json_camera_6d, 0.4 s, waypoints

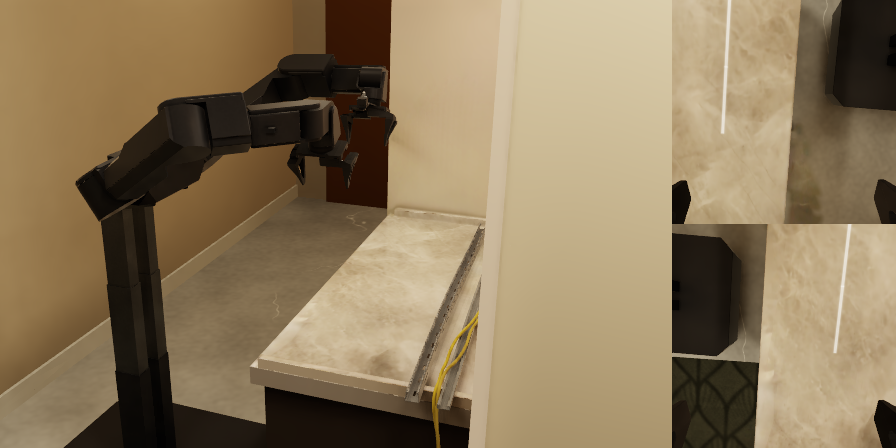R -24 -96 1709, 8 80 59, 96 10 -26, 99. L 84 -226 2066, -9 100 1, -96 -9 26, 99. Base. Camera 805, 0 -94 -34
{"right": {"position": [-0.024, -0.096, 1.709], "rotation": [0.261, -0.590, 0.764, 0.962, 0.096, -0.255], "gripper": 0.099}, "left": {"position": [0.084, -0.226, 2.066], "rotation": [-0.259, -0.012, -0.966, -0.962, -0.090, 0.259], "gripper": 0.099}, "base": [0.000, 0.000, 0.000]}

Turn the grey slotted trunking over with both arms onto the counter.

{"right": {"position": [-0.024, -0.096, 1.709], "rotation": [0.261, -0.588, 0.765, 0.962, 0.095, -0.255], "gripper": 0.099}, "left": {"position": [0.084, -0.226, 2.066], "rotation": [-0.258, -0.012, -0.966, -0.962, -0.092, 0.258], "gripper": 0.099}, "base": [0.020, -0.001, 0.001]}
